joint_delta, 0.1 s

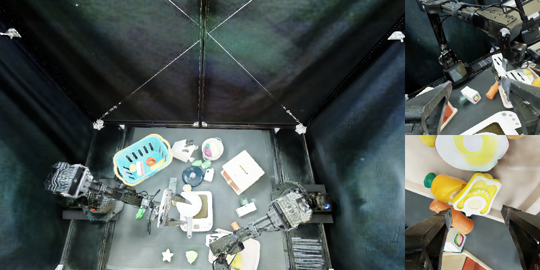R joints 26 27 4 0 81 -60, -153 -143 29, 18 -35 -92, 10 94 -34, 63. L joints -8 1 59 6 -67 20, -74 44 208, -23 -97 11, -91 18 -38, 65. Camera -173 6 1137, 44 -2 -90, 1 -100 3

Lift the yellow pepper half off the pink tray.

R506504510501496506501
